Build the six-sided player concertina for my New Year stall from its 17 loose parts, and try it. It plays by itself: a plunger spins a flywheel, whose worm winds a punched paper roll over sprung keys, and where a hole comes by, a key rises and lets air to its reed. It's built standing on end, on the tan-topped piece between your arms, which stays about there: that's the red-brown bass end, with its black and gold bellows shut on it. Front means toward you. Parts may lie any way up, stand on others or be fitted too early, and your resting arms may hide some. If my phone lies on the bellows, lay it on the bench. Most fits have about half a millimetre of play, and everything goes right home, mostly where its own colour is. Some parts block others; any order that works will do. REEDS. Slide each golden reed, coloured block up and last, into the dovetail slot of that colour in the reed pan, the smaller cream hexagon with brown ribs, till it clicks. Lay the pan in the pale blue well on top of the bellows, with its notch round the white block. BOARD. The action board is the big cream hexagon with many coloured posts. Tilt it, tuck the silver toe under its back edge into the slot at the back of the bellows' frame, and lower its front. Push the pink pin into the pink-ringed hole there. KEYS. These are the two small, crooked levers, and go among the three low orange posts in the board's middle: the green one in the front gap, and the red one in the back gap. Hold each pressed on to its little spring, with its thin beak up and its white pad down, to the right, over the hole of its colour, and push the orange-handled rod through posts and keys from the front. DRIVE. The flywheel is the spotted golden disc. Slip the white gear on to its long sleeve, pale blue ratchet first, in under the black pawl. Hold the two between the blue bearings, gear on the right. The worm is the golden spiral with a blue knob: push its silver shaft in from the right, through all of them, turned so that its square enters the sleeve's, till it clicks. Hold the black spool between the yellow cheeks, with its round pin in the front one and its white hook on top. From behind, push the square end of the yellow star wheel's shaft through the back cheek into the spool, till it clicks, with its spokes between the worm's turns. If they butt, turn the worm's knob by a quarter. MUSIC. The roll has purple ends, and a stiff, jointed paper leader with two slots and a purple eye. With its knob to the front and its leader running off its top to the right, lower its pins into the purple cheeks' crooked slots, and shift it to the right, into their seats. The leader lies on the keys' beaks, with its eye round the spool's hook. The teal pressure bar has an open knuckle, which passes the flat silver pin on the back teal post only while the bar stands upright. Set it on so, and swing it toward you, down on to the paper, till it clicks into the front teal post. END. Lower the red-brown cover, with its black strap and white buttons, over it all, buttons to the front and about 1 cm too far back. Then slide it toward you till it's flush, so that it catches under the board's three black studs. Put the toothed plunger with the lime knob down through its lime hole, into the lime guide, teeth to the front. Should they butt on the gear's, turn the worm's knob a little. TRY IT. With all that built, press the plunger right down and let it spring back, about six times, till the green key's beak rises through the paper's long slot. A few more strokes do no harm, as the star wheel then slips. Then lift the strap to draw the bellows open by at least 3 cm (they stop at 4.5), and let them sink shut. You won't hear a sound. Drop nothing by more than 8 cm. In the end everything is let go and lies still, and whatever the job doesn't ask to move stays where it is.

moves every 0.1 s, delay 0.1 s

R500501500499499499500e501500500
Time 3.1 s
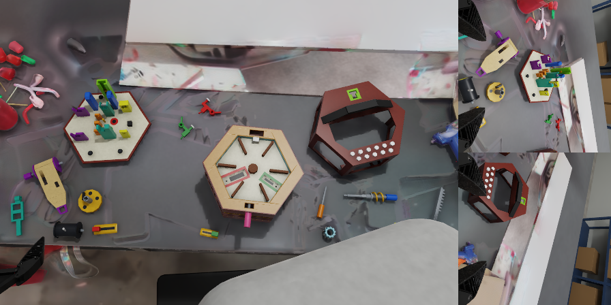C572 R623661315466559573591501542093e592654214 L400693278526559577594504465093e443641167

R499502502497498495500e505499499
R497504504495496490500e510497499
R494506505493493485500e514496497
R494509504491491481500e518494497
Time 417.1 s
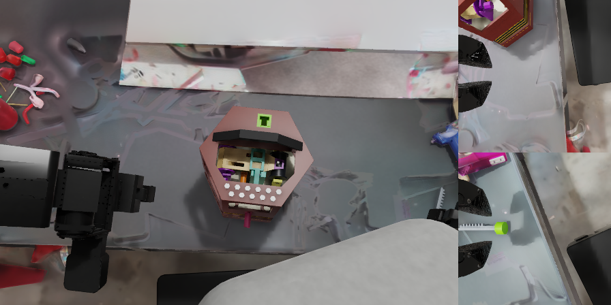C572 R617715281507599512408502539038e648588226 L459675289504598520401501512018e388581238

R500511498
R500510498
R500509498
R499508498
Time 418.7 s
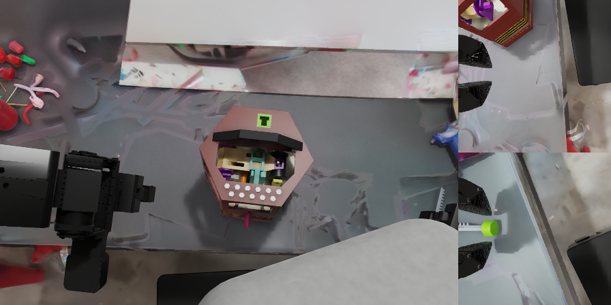C572 R618724282507599512408502538040e645589238 L459675289504598520401501512018e388581238

R500505498
R499503498499500500460
R499501498500500500460
R499500498500500500470
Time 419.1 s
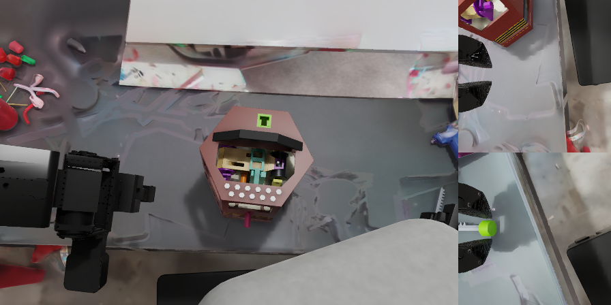C572 R618726282507599512408502538027e645589239 L459675289504598520401501512018e388581238

R499501498499500500477
R499501498499500500477
R500500499500500500477
hold
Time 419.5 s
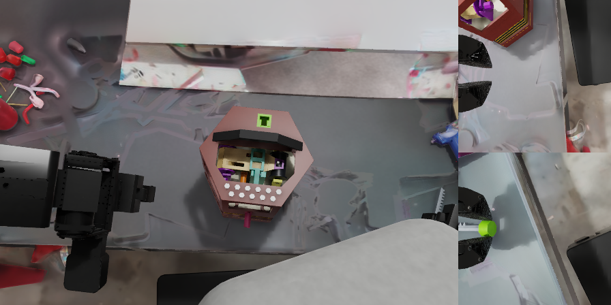C572 R618726281508599511408503539024e645589239 L459675289504598520401501512018e388581238

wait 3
Re500500501
R499498499499503500490e500500500
R499496499497506501490e500500499
R499493501496509502490e501500497
R500490503496512502490e501499496
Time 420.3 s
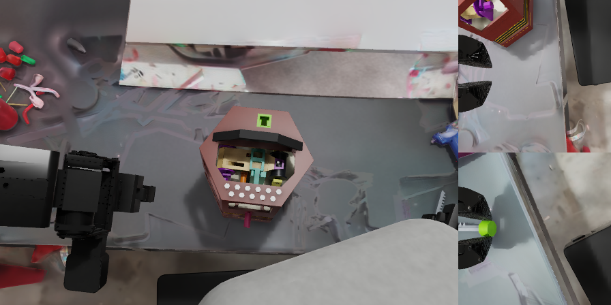C572 R617725280507599508410503544024e645589239 L459675289504598520401501512018e388581238

R498487503495514503490e501498495
R494484503494516505490e501498495
R491480505494517506490e502498494
R487476505493517508490e502498493
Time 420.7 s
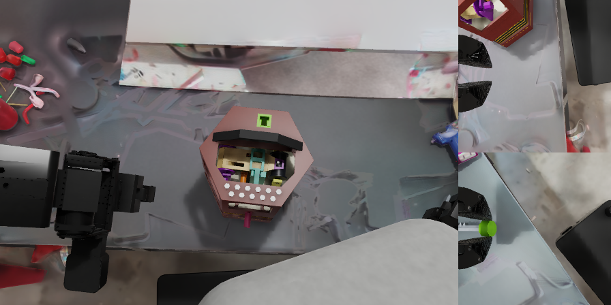C572 R615720279502600497421503561024e646589237 L459675289504598520401501512018e388581238

R483471507493517510490e502497492
R480466510493517511490e502497492
R477461513493516513490e502496492
R475456516494515515490e502496492
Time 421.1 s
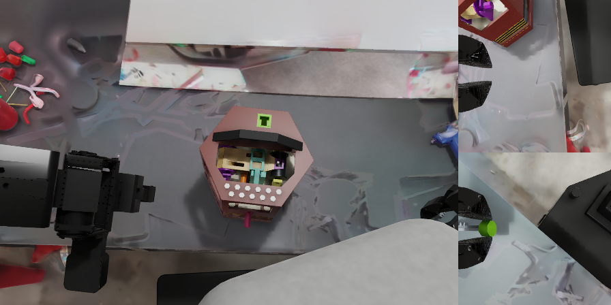C572 R606707280485598486438502578024e646587233 L459675289504598520401501512018e388581238

R475452517495514515490e502496491
R475447519496512516490e502495491
R476443521497510517490e501495492
R479441522498509517490e501495492
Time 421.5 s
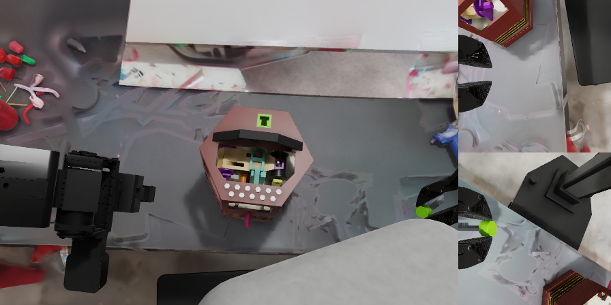C572 R595688285459589481453498588024e647586230 L459675289504598520401501512018e388581238

R482440521500508517490e501495492
R485440520501506516490e501494492
R489444516501505515490e501494493
R491449514502503513490e501495494
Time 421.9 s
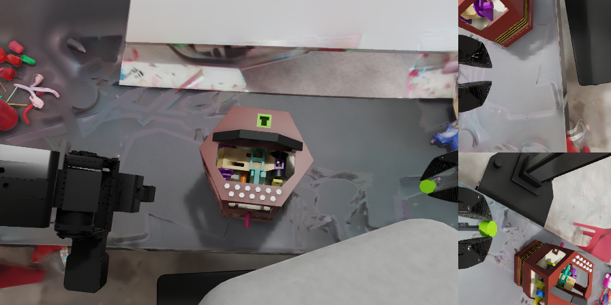C572 R586663291437576484464490593024e648584227 L459675289504598520401501512018e388581238

R495456511502502511490e501495495
R496463509502502509490e500496496
R498473506501502506490e500497496
R499484503501501504490e500498498
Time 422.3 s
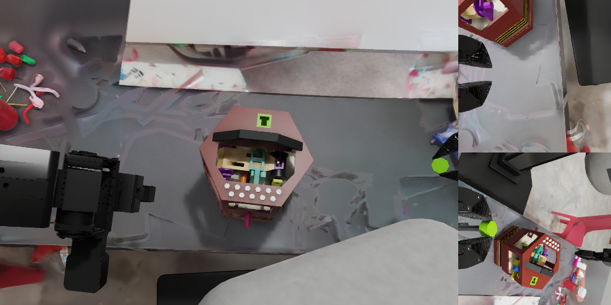C572 R583647295426566487469484594024e648582225 L459675289504598520401501512018e388581238

R500493502e500499499
R501498501
R501498501
hold
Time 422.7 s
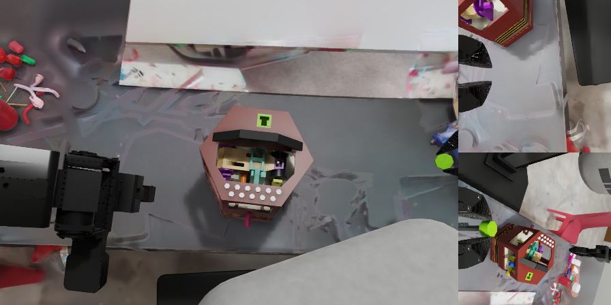C572 R583644295424564487470482594024e648582225 L459675289504598520401501512018e388581238

hold
R493498504500500502490e500501504
R475497513500501507490e499504514
R450495524500503514490e497508528
R430493531498504520490e494511540
R420492534496506522490e489512549
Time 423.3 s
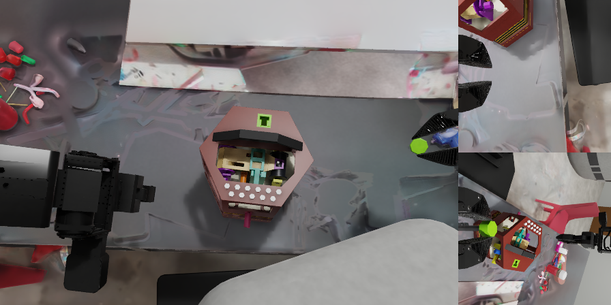C572 R565641304413548491478478595024e646584235 L459675289504598520401501512018e388581238

R417494536493508521490e484510553
R420497536491510518490e479508554
R427504534489511515490e476506552
R439510529489511510490e474504546
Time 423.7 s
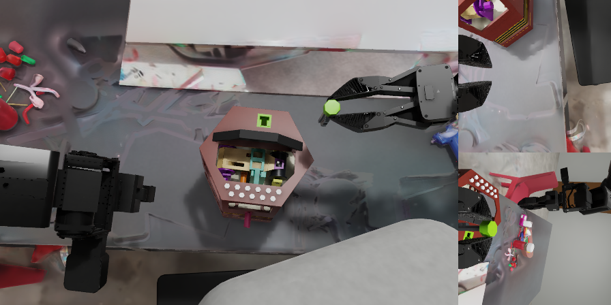C572 R535638317403524500497485599024e639588252 L459675289504598520401501512018e388581238

R452516524489510505490e476502538
R465515518492508503490e480500529
R479511510495505501490e487500518
R493507504e495499507
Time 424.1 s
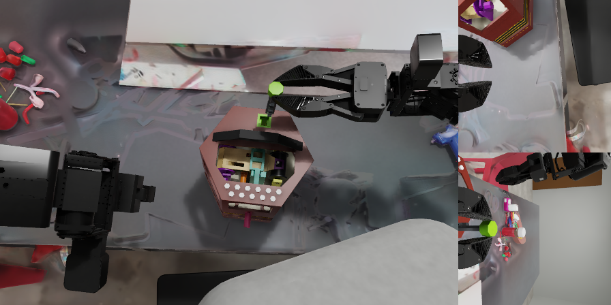C572 R517643326402517511511499599024e630589266 L459675289504598520401501512018e388581238

R499501501
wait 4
R499501501
hold
R500505501
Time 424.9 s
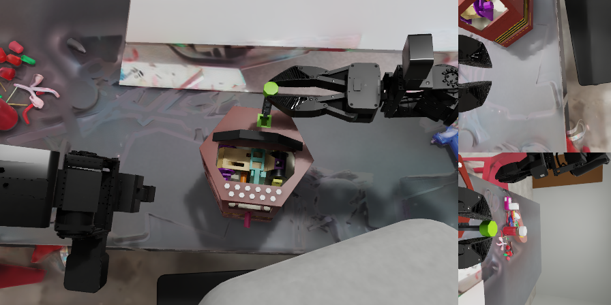C572 R516644327402518512512500599024e629589267 L459675289504598520401501512018e388581238

R500508500
R500509499
R500508499
R500507500
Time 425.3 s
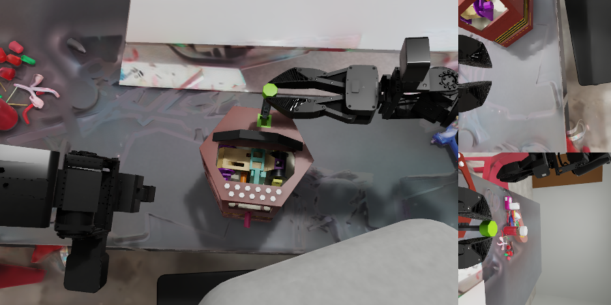C572 R516646327402517512512500599024e628590268 L459675289504598520401501512018e388581238

R500507500
R500506500
R500506499
R500506499
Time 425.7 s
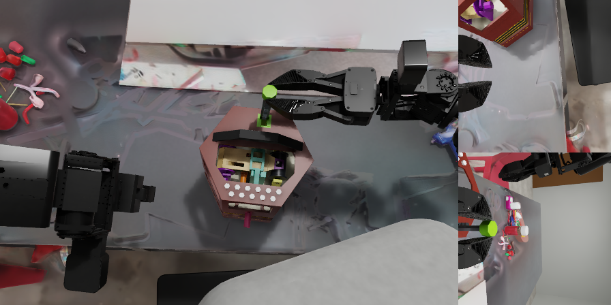C572 R516648327402517512512500599024e628591268 L459675289504598520401501512018e388581238

R500507499
R500507499
R500506499
R500505500
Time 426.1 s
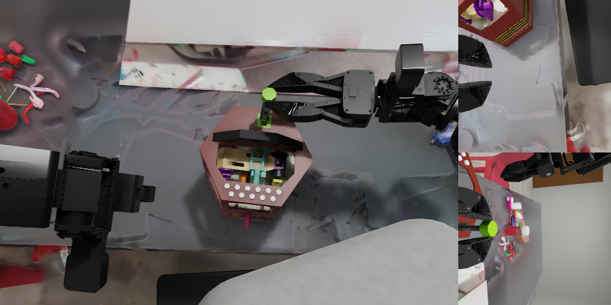C572 R516649327402517512512500599024e627592269 L459675289504598520401501512018e388581238

R500505500
R500505499
R500506499
R500507499
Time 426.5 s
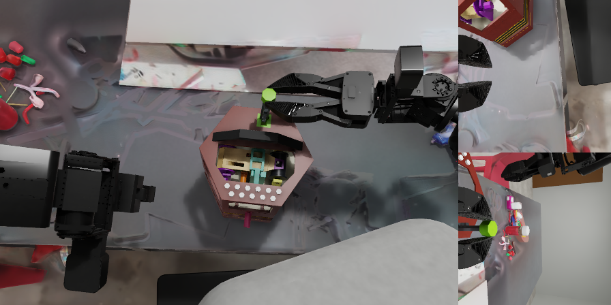C572 R516650327402517512512500599024e627593269 L459675289504598520401501512018e388581238

R500507500
R500504500
R500502499
R501502500
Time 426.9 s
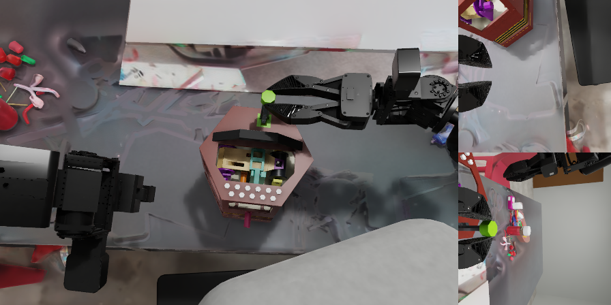C572 R516652327402517512512500599024e626594269 L459675289504598520401501512018e388581238

R501502500
R501502500
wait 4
R500503500
R500506500
R500506500
R500505500
R500505500
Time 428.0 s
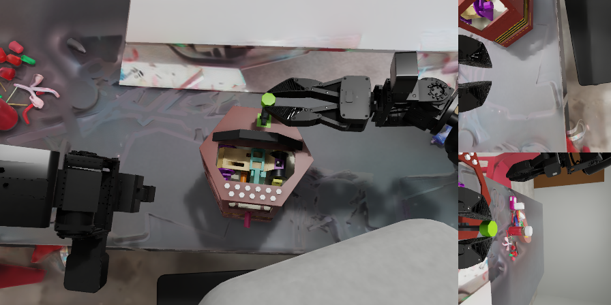C572 R516654327402518512512500599024e625595270 L459675289504598520401501512018e388581238

R500505500
R500504500
R499504500
R499504500
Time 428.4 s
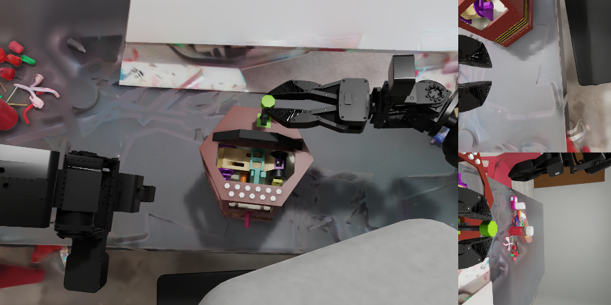C572 R516656327402518512512500599024e625596270 L459675289504598520401501512018e388581238

R500503500
R500502500
R500503500
R499504500
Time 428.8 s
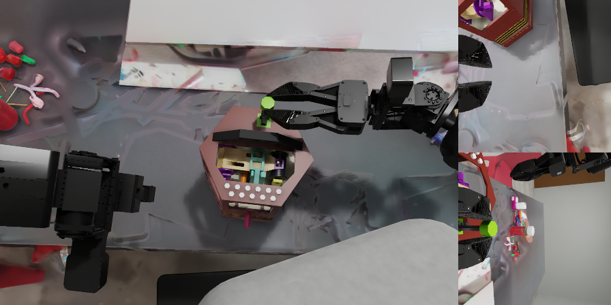C572 R516658327402518512512500599024e624597270 L459675289504598520401501512018e388581238

R499505500
R500505500
R500503500
hold
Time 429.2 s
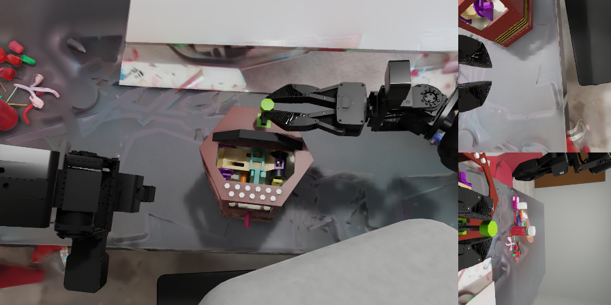C572 R516660327402518512512500599024e623598271 L459675289504598520401501512018e388581238

hold
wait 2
R499500500500499500514
R499500500500499500510
R500500500500500500508
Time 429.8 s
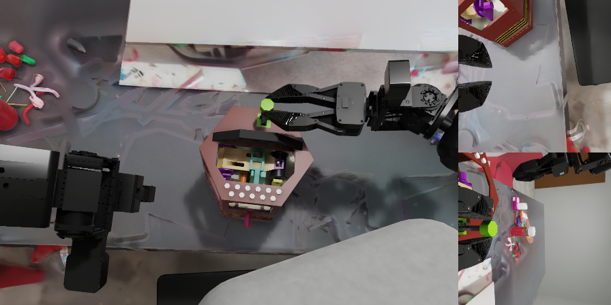C572 R516660327402518511512500599027e623598271 L459675289504598520401501512018e388581238

hold
hold
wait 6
R500496500499500493500
R500492500498500486500
